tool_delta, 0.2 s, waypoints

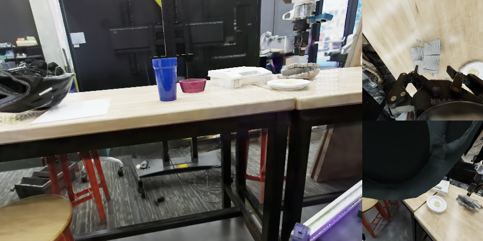R 562 58 1069, 0 100 0, -24 0 -97, 88. Camera 168, -2 31 95, 100 7 0

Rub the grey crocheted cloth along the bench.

R497494498500500499500
